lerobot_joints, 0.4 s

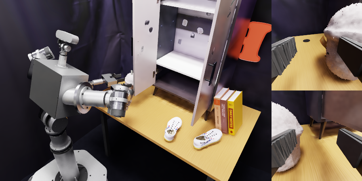R joints -19 104 13 -52 144 -105 -71, 670 -66 131, 94 -31 -11, -32 -95 -1, 71. L joints 48 95 -63 -79 69 34 -79, 734 120 126, 94 -32 -11, -32 -95 0, 71. Base. Camera -328 -983 1033, 62 55 -56, 66 -75 0
{"right_j1.pos": -18.9, "right_j2.pos": 104.2, "right_j3.pos": 13.1, "right_j4.pos": -51.9, "right_j5.pos": 144.2, "right_j6.pos": -105.0, "right_j7.pos": -71.0, "right_grip.pos": 99, "left_j1.pos": 47.8, "left_j2.pos": 95.1, "left_j3.pos": -63.2, "left_j4.pos": -78.7, "left_j5.pos": 69.2, "left_j6.pos": 34.1, "left_j7.pos": -79.4, "left_grip.pos": 99, "forward.pos": 0.0, "left.pos": 0.0, "turn_left.pos": 0.0}

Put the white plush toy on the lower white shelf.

{"right_j1.pos": -18.6, "right_j2.pos": 104.3, "right_j3.pos": 14.4, "right_j4.pos": -46.4, "right_j5.pos": 144.9, "right_j6.pos": -102.3, "right_j7.pos": -69.4, "right_grip.pos": 100, "left_j1.pos": 46.2, "left_j2.pos": 87.3, "left_j3.pos": -66.2, "left_j4.pos": -75.6, "left_j5.pos": 65.3, "left_j6.pos": 23.2, "left_j7.pos": -82.6, "left_grip.pos": 100, "forward.pos": 0.0, "left.pos": 0.0, "turn_left.pos": 0.0}
